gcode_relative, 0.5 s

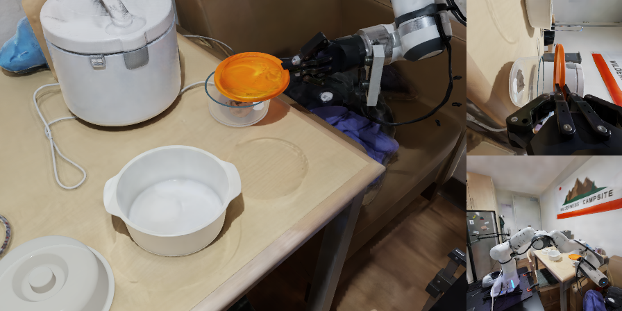R 687 -174 115, 46 88 -10, 3 9 100, 9. Camera 121 508 758, 51 -47 -72, -68 -73 0

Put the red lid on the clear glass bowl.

G91 G1 X3.7 Y1.1 Z-7.3 A-0.2 B0.0 C0.0 S0.0
